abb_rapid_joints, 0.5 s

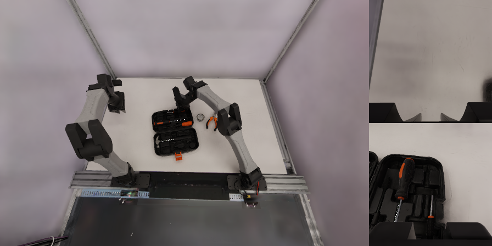R joints 32 148 135 -57 -44 -66, 425 63 40, -15 72 -68, 96 26 6, 9. L joints 13 97 82 -53 2 5, 348 386 128, 39 6 -92, 14 -99 0, 30. Camera -123 14 843, 49 1 -87, 2 -100 0
T_ROB_R: MoveAbsJ [31.9,147.5,135.0,-57.1,-43.9,-66.5], vmax, fine, tool0;
T_ROB_R: g_MoveTo 8.8;
T_ROB_L: MoveAbsJ [13.2,96.6,82.4,-52.8,2.2,4.9], vmax, fine, tool0;
T_ROB_L: g_MoveTo 30.3;

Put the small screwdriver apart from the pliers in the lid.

T_ROB_R: MoveAbsJ [31.8,147.6,135.4,-57.8,-43.3,-66.4], vmax, fine, tool0;
T_ROB_R: g_MoveTo 3.7;
T_ROB_L: g_MoveTo 30.1;
